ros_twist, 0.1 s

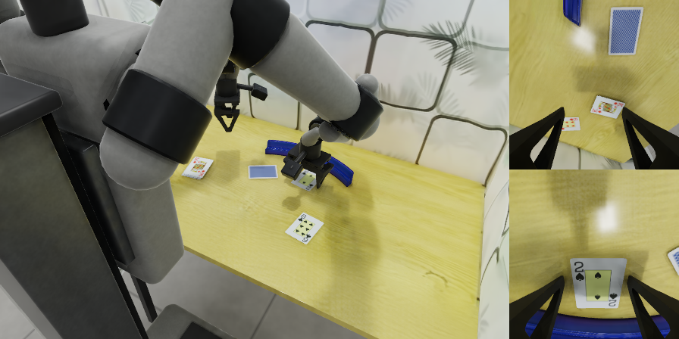R 459 -160 12, 0 0 -100, 16 99 0, 79. L 447 86 139, 0 -1 -100, -87 -49 0, 75. Camera -262 -383 644, 68 37 -63, 48 -88 0

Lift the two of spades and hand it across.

right_twist: {linear: {x: 0.000, y: 0.000, z: 0.000}, angular: {x: 0.00, y: 0.00, z: 0.00}}
right_gripper: {position: 0.080}
left_twist: {linear: {x: 0.000, y: 0.000, z: 0.000}, angular: {x: 0.00, y: 0.00, z: 0.00}}
left_gripper: {position: 0.076}
